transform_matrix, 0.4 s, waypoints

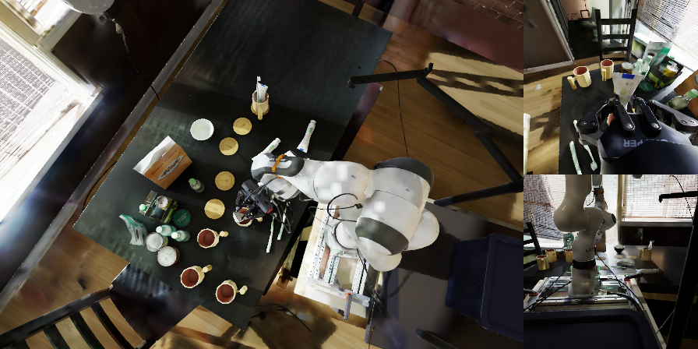R 440 72 228, 43 74 -52, 86 -50 0, 28. Camera 321 139 1337, 8 -23 -97, -95 -32 0
matrix: 0.258 0.864 0.432 0.440 0.450 -0.503 0.738 0.072 0.855 0.004 -0.519 0.228; gripper: 0.028

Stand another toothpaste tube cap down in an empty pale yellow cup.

matrix: 0.283 0.862 0.421 0.444 0.443 -0.507 0.740 0.074 0.851 -0.023 -0.525 0.145; gripper: 0.000
